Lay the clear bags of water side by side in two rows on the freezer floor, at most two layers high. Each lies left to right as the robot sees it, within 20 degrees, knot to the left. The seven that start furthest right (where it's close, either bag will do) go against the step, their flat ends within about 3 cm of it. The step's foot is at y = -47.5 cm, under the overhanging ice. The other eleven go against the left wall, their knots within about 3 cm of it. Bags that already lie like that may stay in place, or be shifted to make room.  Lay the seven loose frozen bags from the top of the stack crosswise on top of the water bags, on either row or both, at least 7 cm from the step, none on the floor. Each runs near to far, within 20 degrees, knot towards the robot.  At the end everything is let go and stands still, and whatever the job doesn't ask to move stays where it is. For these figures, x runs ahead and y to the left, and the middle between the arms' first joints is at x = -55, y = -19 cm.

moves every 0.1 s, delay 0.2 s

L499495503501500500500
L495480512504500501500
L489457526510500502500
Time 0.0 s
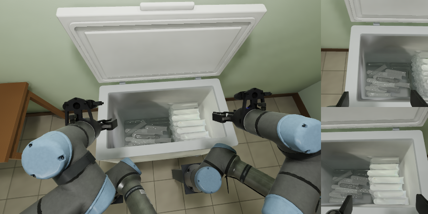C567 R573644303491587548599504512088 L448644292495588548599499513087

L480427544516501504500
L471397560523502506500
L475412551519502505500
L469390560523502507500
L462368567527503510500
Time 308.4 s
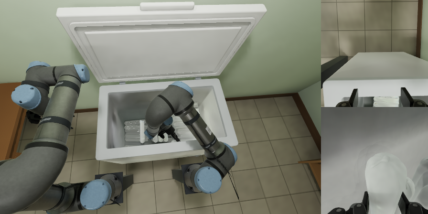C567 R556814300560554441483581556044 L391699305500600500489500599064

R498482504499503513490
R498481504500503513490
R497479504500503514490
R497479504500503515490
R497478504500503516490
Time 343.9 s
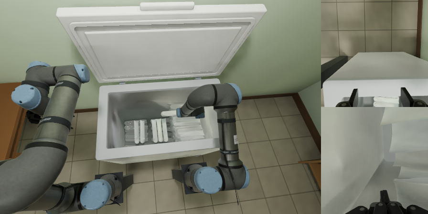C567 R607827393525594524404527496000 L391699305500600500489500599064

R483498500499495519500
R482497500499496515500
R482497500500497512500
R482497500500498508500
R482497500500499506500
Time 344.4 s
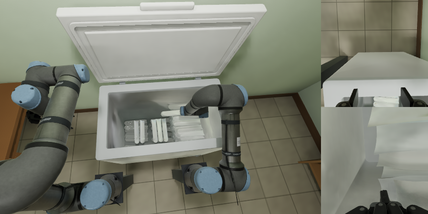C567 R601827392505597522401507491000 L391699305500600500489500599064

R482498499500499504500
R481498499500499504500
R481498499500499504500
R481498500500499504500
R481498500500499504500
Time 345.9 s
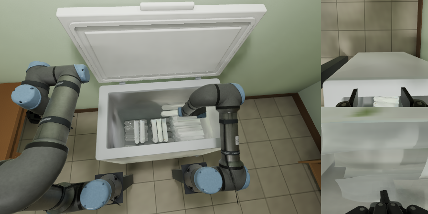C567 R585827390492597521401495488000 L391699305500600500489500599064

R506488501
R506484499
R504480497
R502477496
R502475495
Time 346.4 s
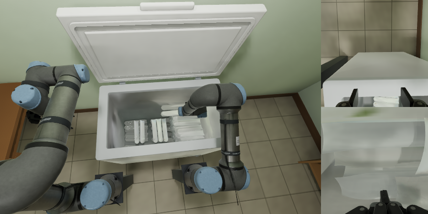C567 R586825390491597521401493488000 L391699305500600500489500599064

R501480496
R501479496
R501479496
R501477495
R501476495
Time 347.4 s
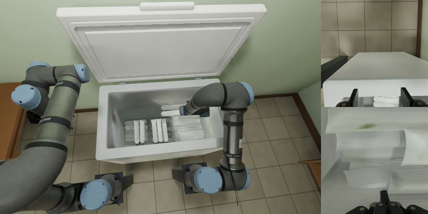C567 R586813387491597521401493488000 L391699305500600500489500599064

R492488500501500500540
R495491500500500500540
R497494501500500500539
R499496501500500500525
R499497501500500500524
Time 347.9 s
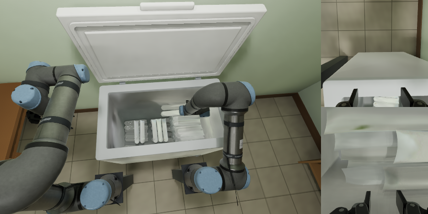C567 R584809387491597521401493488040 L391699305500600500489500599064

R500498501501500500518
R500498501501500500507
hold
hold
hold
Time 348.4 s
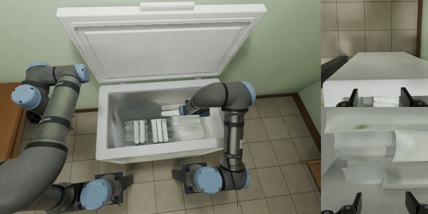C567 R584808387491597521401493488064 L391699305500600500489500599064

hold
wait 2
R501499498499500499500
R503492493496503497500
R507482484493506493500
R512469474489510488500
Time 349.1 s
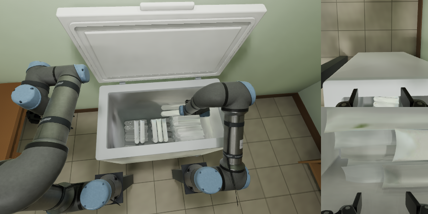C567 R584808387491597522401494488065 L391699305500600500489500599064

R517455462486513483500
R524441450485516477500
R530428439484517472500
R536417431485517468500
R541409425487516465500
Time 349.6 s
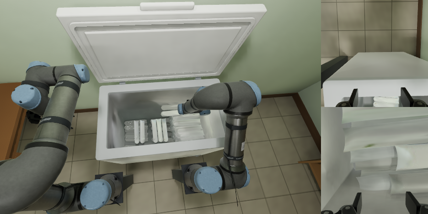C567 R588798378506599511400507499065 L391699305500600500489500599064

R545405423490514464500
R546405425493511464500
R545409431496508466500
R541418439498506469500
R535432451499504474500
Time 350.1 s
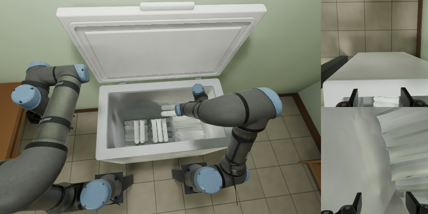C567 R600771357541591494410541512065 L391699305500600500489500599064

R526449464500502481500
R517467477500501487500
R510481487500500493500
R505490493500500496500
R502496497
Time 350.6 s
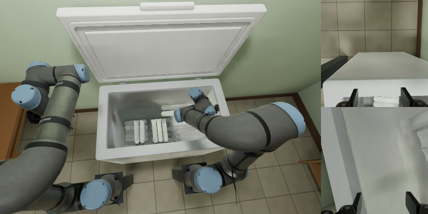C567 R610752343562578491423563515065 L391699305500600500489500599064

R501498498
hold
hold
hold
hold
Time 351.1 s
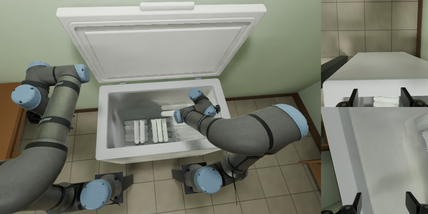C567 R610750342564576491425565515065 L391699305500600500489500599064

R503499498501503502500
R510494492504511506500
R521486483508523511500
R533475473513536517500
R543463463518549522500
R548451455523559526500
R550439450527566528500
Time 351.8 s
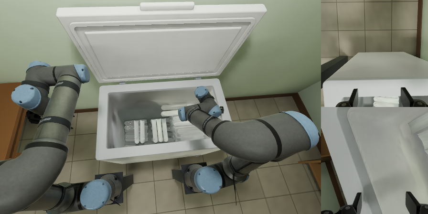C567 R616746337554583485424555535065 L391699305500600500489500599064

R549430447529568528500
R544424448529567527500
R538424451527561524500
R531431457524552520500
R522445467518539515500
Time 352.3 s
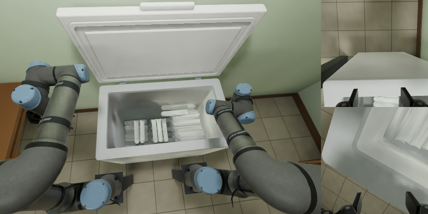C567 R631727322516598487458519589065 L391699305500600500489500599064

R514463479512526510500
R508478488507515506500
R504488494504508503500
R502494498502504502500
R501497499
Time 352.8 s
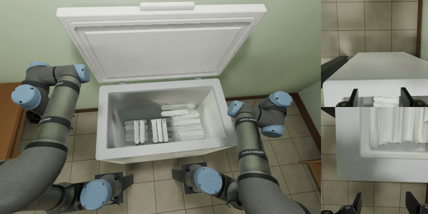C567 R636714314501600499488501599065 L391699305500600500489500599064

R501498500
hold
hold
hold
hold
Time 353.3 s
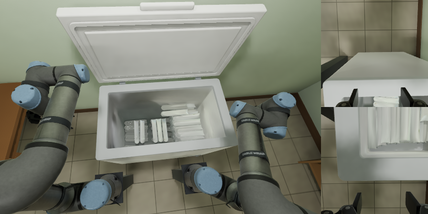C567 R636714314500600500490500599065 L391699305500600500489500599064

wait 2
L503503502500501501500
L511513508499502503500
L524526516499505507500
L539541524500507511500
L554554530501510515500
L567563533504512518500
L576567532506514520500
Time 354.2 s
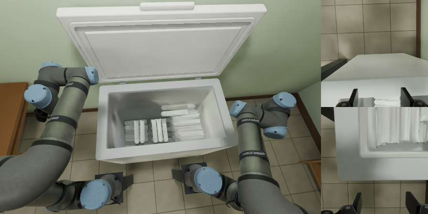C567 R636713314500600500490500599065 L397706309494600500494500600064

L581566528509515520500
L581561522512515519500
L576554516513514516500
L565544511513512513500
L549532506511509509500
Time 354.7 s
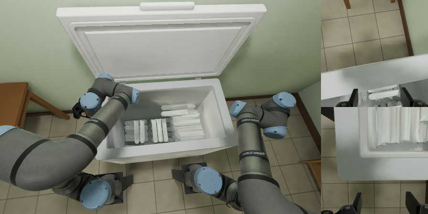C567 R636714314500600500490500599065 L420725318474596510509492599064

L532520503507506505500
L519511501504504503500
L510506500502502501500
L504503500
L502502500
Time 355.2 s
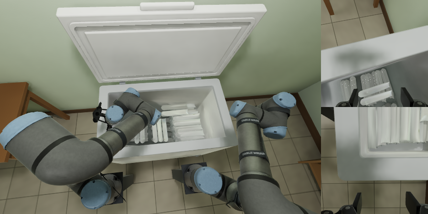C567 R636714314500600500490500599065 L432732320469593520518485597064

hold
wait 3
L502502501
L509509506501500497500
L521520512503499494500
L535533521504498489500
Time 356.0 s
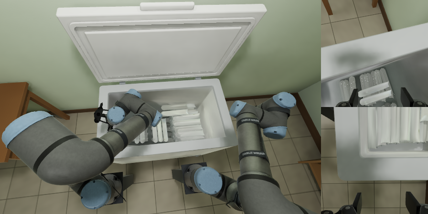C567 R636714314500600500490500599065 L433733320469593521518484597064

L550547529506498484500
L564559537507498480500
L577569543508498476500
L589577548509498473500
L598582551510499470500
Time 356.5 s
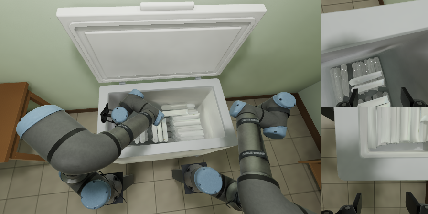C567 R636714314500600500490500599065 L444744327480595525514478596064

L577564539508500476500
L581565540508501475500
L585566539508501473500
L594571541508502470500
L600574541508503468500
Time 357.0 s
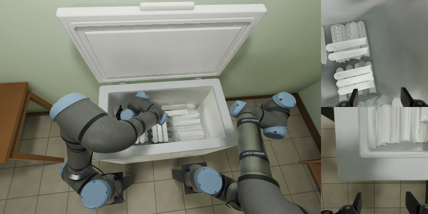C567 R636714314500600500490500599065 L469766340505594533506466594064

L601572538508505467500
L597568533508506468500
L590561527507507470500
L580554521507507472500
L570546515506507475500
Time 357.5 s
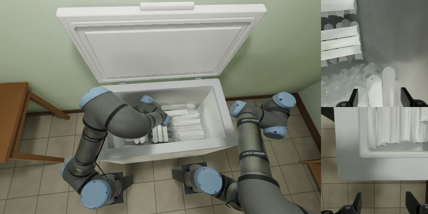C567 R636714314500600500490500599065 L498788352536584540496458591064

L558538510505506479500
L546530506504505483500
L533521504503504488500
L521513502502503492500
L512507502501502496500
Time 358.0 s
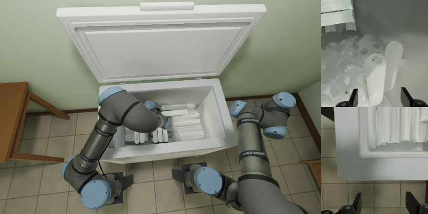C567 R636714314500600500490500599065 L519802356558570542491454588064

L506503501
L503501501
L502500501
hold
hold
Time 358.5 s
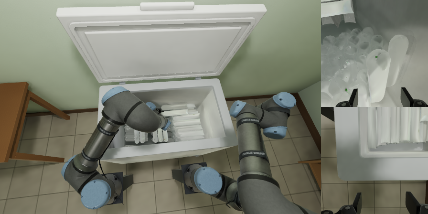C567 R636714314500600500490500599065 L523804357562567542491454588064

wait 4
L503504502501500500495
L507508506501500500495
L510512509501500499495
L513514511
L514515512502500499500
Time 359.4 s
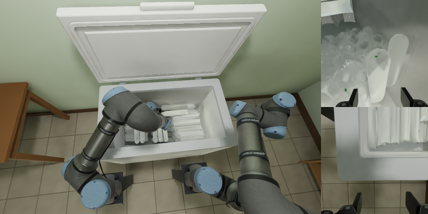C567 R636714314500600500490500599065 L524806358562566542491453588061

L512513510
L513514510
L513514510
L514515510
L515516511
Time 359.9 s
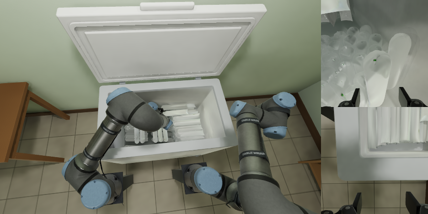C567 R636714314500600500490500599065 L528810361563565543491452587059

L515516511
L516516511
L515516510
L513513508
L510511507
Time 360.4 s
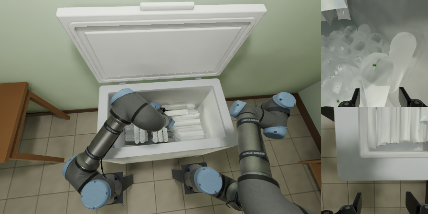C567 R636714314500600500490500599065 L532814364563565543491452587059

L508509506
L507508505
L507507505
L506507504
L505505503
